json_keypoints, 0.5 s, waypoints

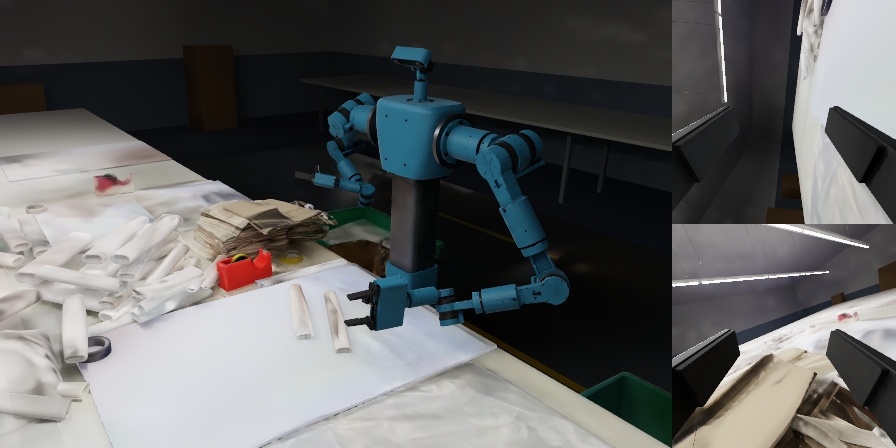R 120 -598 293, 77 -61 19, -54 -78 -32, 72. L 518 339 196, 99 -17 4, 3 -9 -100, 72. Camera 1339 1476 951, -53 -78 -34, -83 56 0
{"right": {"points": [27.5, -524.6, 270.1, 144.3, -562.4, 308.1, 94.8, -633.7, 278.3]}, "left": {"points": [399.6, 358.8, 191.1, 519.0, 334.8, 150.0, 516.7, 342.9, 241.7]}}

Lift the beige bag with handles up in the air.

{"right": {"points": [18.3, -423.1, 214.9, 121.7, -479.6, 266.2, 91.4, -526.5, 193.1]}, "left": {"points": [399.6, 358.8, 191.1, 519.0, 334.9, 150.1, 516.7, 342.9, 241.7]}}
